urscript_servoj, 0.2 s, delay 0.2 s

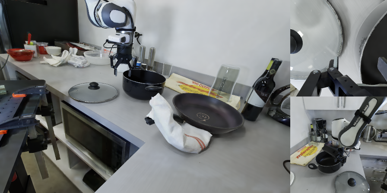R joints 27 31 -7 -120 6 151 114, 543 191 109, 0 -1 -100, 99 -14 0, 69. Camera 309 -514 352, 44 79 -43, 90 -42 13
servoj([0.4729, 0.5450, -0.1285, -2.1017, 0.1052, 2.6343, 1.9933])
rq_move(57)

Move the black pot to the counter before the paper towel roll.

servoj([0.4606, 0.5903, -0.1164, -2.0854, 0.1219, 2.6689, 1.9784])
rq_move(56)
